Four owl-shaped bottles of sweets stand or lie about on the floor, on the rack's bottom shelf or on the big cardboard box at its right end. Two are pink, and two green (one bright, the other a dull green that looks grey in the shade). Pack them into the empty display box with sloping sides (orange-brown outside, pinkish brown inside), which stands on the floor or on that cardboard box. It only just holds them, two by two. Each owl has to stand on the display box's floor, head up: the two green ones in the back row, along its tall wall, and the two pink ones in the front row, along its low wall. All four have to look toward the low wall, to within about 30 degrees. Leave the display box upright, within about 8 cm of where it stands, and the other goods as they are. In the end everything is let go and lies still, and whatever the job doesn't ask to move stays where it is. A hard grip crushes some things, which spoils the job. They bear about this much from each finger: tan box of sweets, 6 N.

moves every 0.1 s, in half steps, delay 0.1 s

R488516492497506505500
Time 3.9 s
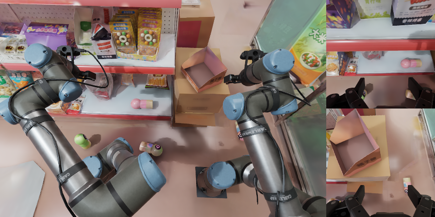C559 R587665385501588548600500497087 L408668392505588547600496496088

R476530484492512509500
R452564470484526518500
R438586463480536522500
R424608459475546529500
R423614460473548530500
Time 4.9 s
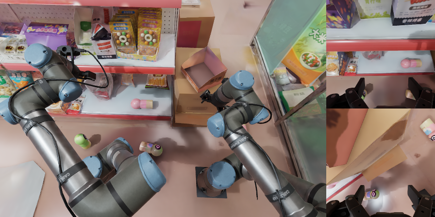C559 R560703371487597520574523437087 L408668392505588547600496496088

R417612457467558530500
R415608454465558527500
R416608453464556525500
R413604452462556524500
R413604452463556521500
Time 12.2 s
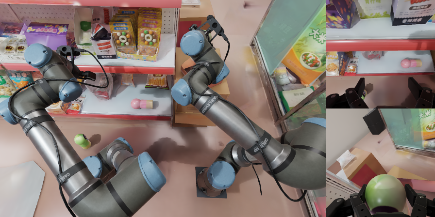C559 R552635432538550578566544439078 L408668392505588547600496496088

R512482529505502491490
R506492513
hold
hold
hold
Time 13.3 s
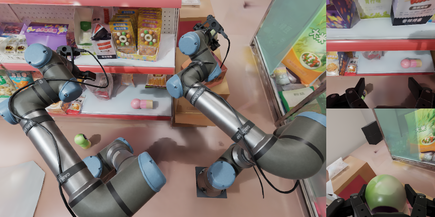C559 R562641441549543576566538435077 L408668392505588547600496496088

R500586500
R500580500
R504568505
R508562506
R508548506
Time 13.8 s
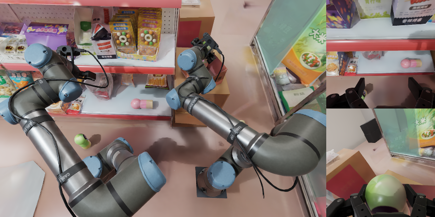C559 R562662442549543576566538435077 L408668392505588547600496496088

R505540503
R501528502
R501522502
R500512500500500500514
R500508500500500500508
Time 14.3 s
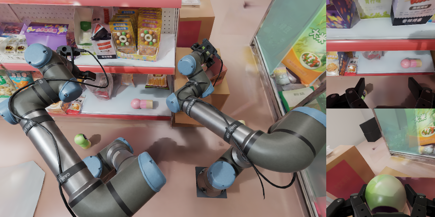C559 R563670443549543576566538435077 L408668392505588547600496496088

R502502499500500500508
R500502500500500500505
hold
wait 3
R490490485 L511492488497502503500
R480482470 L521484475497504505500
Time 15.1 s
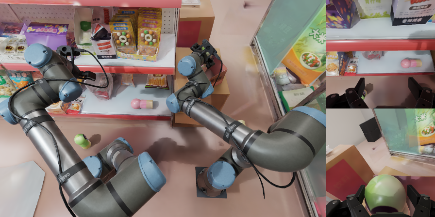C559 R563670443549543576566538435085 L408668392505588547600496496088

R463466440 L550462445493510514500
R453458422 L569448427493514519500
R455476389498496504500 L592432413496516527500
R465498373495494509500 L596428412502516527500
R464538369493494514500 L599422410509518529500
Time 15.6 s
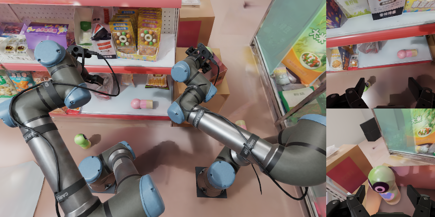C559 R555664429549544575566537435085 L419660379499591542599507488088

R454556379493496514500 L596422409510518528500
R437580399492500512500 L588424406512522527500
R426588411491502511500 L581424401512526524500
R409598435489508509500 L569426393509532521500
R401602447489510509500 L566426388507536518500
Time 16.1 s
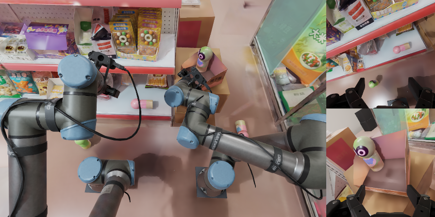C559 R541680401543554573563540433085 L442641355487585551591531472088

R392602467488512507500 L557428385505542512500
R387598477488512505500 L555430381502544509500
R381594492487514503500 L548430379503548503500
R379592499487516503500 L548430379501550502500
R379588507487516503500 L544432380503554495500
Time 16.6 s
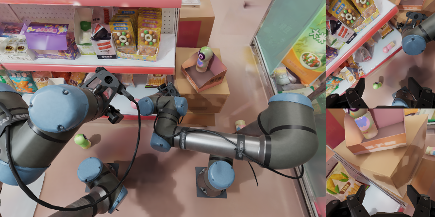C559 R516703395547562562554535424085 L455624328499582557573539445088

R377584512487516500500 L542432379504556492500
R375580518487516500500 L538432383508558485500
R370576522486518499500 L537430386510560481500
R370572528484516500500 L533430392517562473500
R368568529482516500500 L532428395520564468500
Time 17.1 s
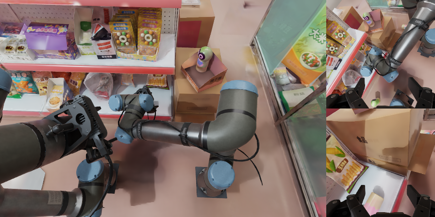C559 R487722398554569549544527414085 L464608301533577555545538419088

R371564532482514500500 L527422402525562458500
R368562535482514500500 L526420406527562454500
R369560536484514503500 L516430419520548465500
R370558535484514506500 L509442433513536478500
R402554529493512504500 L503468463504516492500
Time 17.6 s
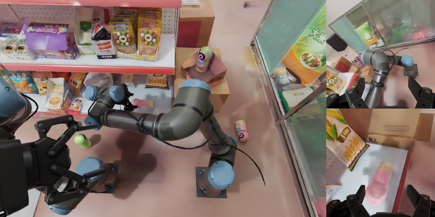C559 R457737406558575532533514407085 L470591280575552541518544412088

R430552525501510502500 L503486485500508497500
R470532514504506499500
R485512507
hold
hold
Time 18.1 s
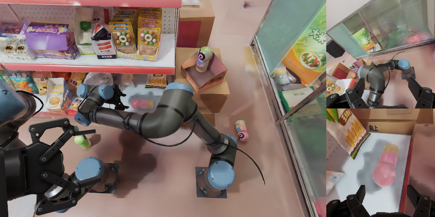C559 R446745410559576528528514405085 L470589277578550537514544412088

hold
hold
R509518505507512496500
R520536512515522493500
R532550520528542487500
R536552525536554483500
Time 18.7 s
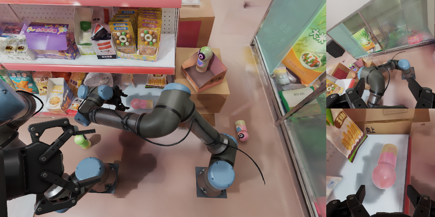C559 R448748411564572527519519404085 L470589277578550537514544411088

R543552524529544488500
R548550520516524494500
R544538513504506499500
R535526510
R524514506
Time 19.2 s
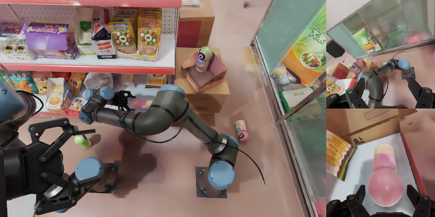C559 R457760415574564521498533406085 L470589277578550537514544411088

R518510506
R508504504
R505500503
R501496502
R501496502
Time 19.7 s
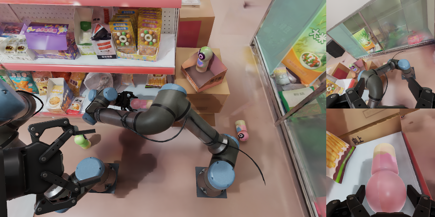C559 R460762416574564521498533406085 L470589277578550537514544411088

hold
hold
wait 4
R500500500500500500460
R500500500500500500460
R500498500500500500460
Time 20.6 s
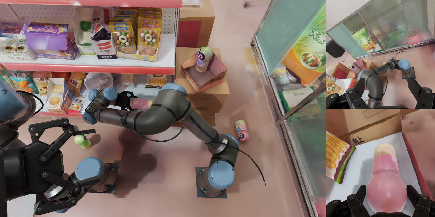C559 R460762416574564521498533406084 L470589277578550537514544411088

R500498500500500500460
R500478500500500500460
R500456500500500500460
R515424480499502508490
R530410462497502515490
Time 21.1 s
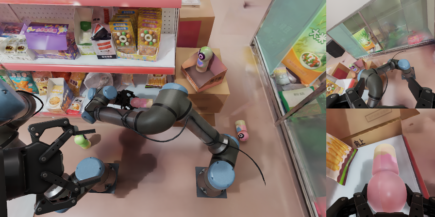C559 R461757416574564521498533406070 L470589277578550537514544411088

R553396435495504528490
R561396426493502535490
R570392418491500542490
R571394420491498542490
R574394423489498543490
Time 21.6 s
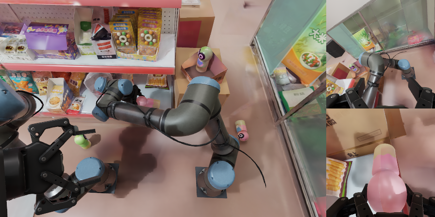C559 R473733401556581516489527404070 L470589277578550537514544411088

R575392427487498544490
R576390434487494547490
R578388440489492546490
R581386448490490547490
R583382456490488547490
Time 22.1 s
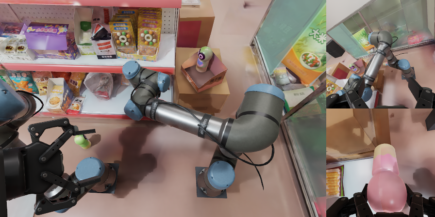C559 R491708385523597509486513402070 L470589277578550537514544411088

R585380471490486547490
R586380481492486546490
R588380497495484544490
R589380507496484542490
R590380524496482539490
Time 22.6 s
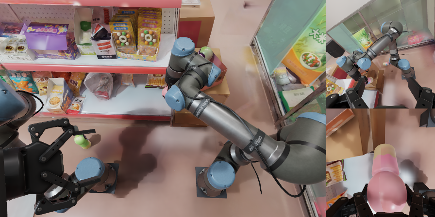C559 R511681380486599503494502400070 L470589277578550537514544411088

R589384532498484538490
R588388546500484534490
R587392555500484531490
R586394566500484531490
R585396570502486530490
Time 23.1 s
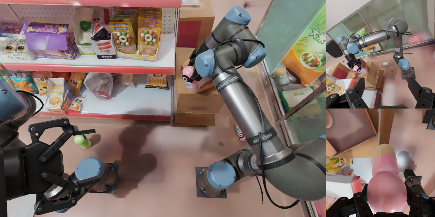C559 R532654389459591498507501400070 L470589277578550537514544411088

R580402577499486530490
R576402582497486528490
R558420569496488527490
R540436555496492524490
R517468527496496514490
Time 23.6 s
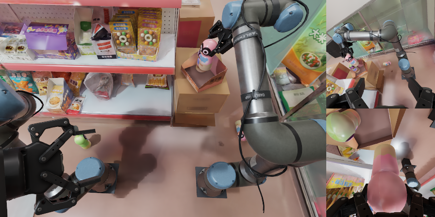C559 R548634404441581492517503401070 L470589277578550537514544411088

R507486512499498506490
hold
hold
hold
hold
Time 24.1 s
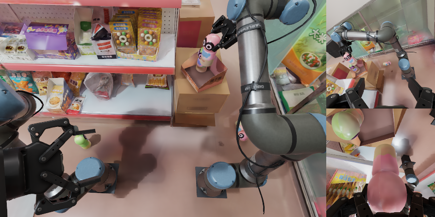C559 R550630408437577491518503402070 L470589277578550537514544411088

R505530509
R511560517
R510598515
R504608505
R500610497
R500598497
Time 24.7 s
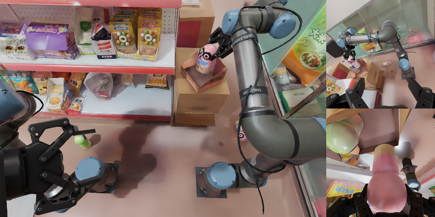C559 R551647410437577490519503402070 L470589277578550537514544411088

R500586500
R500578500
R495566494
R488558489
R489546491
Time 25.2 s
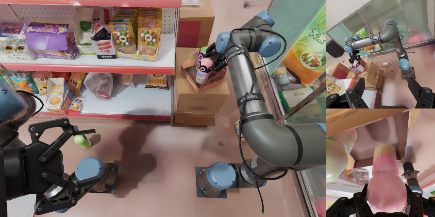C559 R551666409437577490519503402070 L470589277578550537514544411088

R493538495
R497526497
R497520497
R499510498497500500514
R500506500497500500512
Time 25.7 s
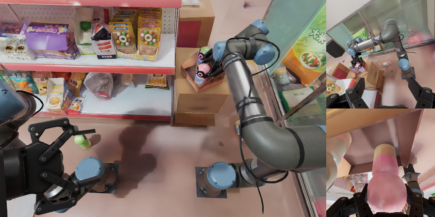C559 R550673408437577490519503402070 L470589277578550537514544411088

R500502500499500498512
R501500502500500500507
R500500500
hold
hold
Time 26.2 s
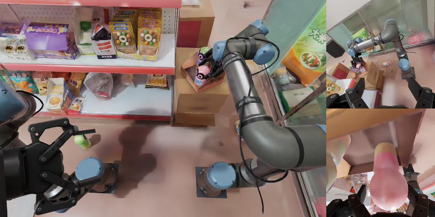C559 R550674408437577490519502402082 L470589277578550537514544411088

hold
R513486503
R525470505
R539438506500502497500
R542418504501504494500
R489426481502516483500
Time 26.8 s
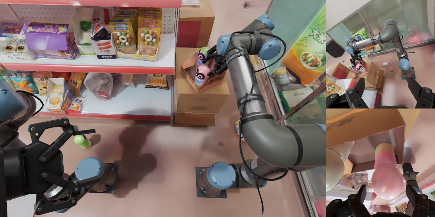C559 R554666409438578490518502402082 L470589277578550537514544411088

R433448457501526473500
R388484432497534469505
R389506429494532471505
R389538426489532478505
R390550428487530482500
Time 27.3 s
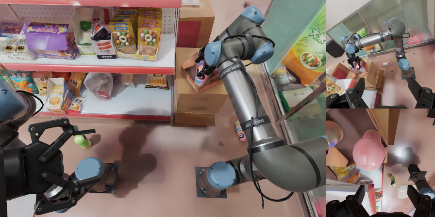C559 R538660397454589500497498400087 L470589277578550537514544411088

R393566431486530486500
R391572435484528487500
R392580442482526491500
R390584443481524493500
R388586450481524493500
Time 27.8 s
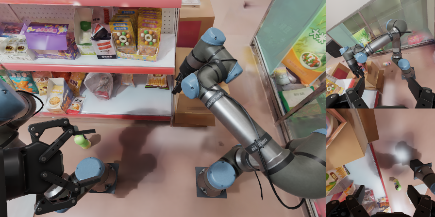C559 R513676382463593498474487404087 L470589277578550537514544411088

R386588454480524491500
R384590461480524491500
R383590462479524494500
R379588468479524494500
R378588472479522494500
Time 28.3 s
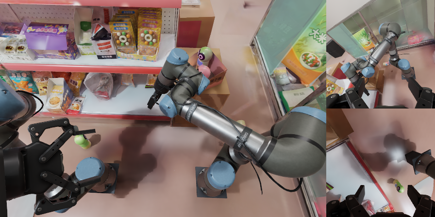C559 R486696373467594489455475414087 L470589277578550537514544411088

R376586476480522491500
R373584479481522493500
R368578482481522493500
R368578485481522493500
R366576489482522491500
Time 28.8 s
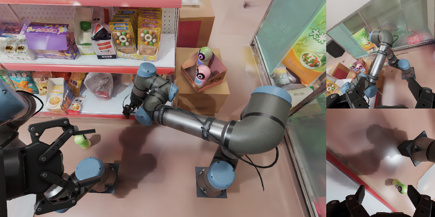C559 R460714368470593481440466427087 L470589277578550537514544411088

R367574491484522490500
R363572492484522490500
R363570495483522488500
R361568499483522488500
R362566500484522490500
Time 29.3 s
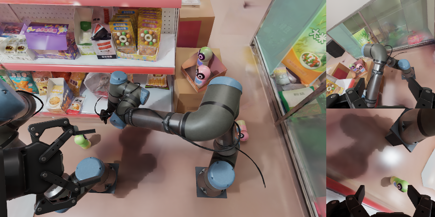C559 R426732366473592473425462446087 L470589277578550537514544411088

R362566500485524489500
R362566500484524487500
R362566503486524486500
R362566503486524486500
R365568503487526485500
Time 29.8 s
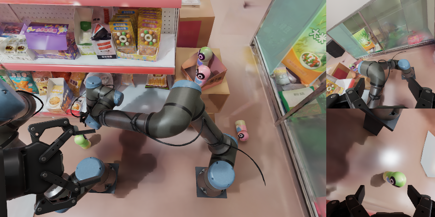C559 R394747367476591466413465466087 L470589277578550537514544411088

R366568502487528485500
R402566498488526486500
R430560494489524491500
R471536493493514495500
R486514496497506497500
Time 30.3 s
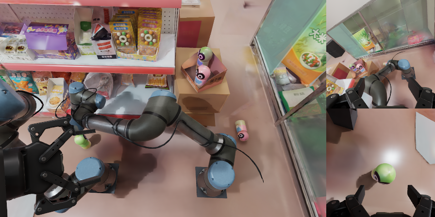C559 R371761367478590463405472487087 L470589277578550537514544411088

hold
hold
hold
hold
R493532488
R487562475
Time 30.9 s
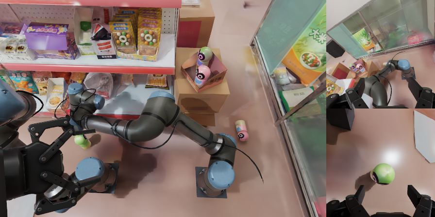C559 R370762367479590463404473489087 L470589277578550537514544411088

R481590461
R481596459500498500500
R483582467
R488562476
R493538485
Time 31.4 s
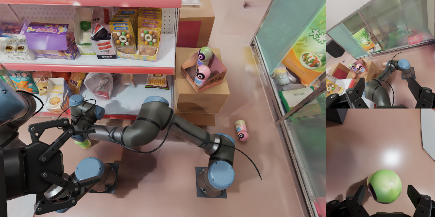C559 R366780359479590462405473488087 L470589277578550537514544411088

R493526488
R498514494
R500508497
hold
hold
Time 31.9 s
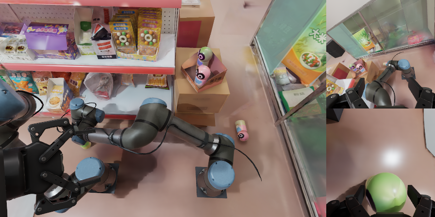C559 R365785357479590462405473488087 L470589277578550537514544411088

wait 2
R500498500500500500460
R500498500501500502460
R500496500501500502460
R500498500500500500460
R498476501500500500460
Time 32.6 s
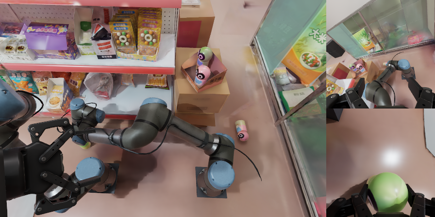C559 R365785357479590463405472488075 L470589277578550537514544411088

R498456501500500500460
R528430505503490500490
R553416510503480500490
R591404518506468501490
R607406523508464501490
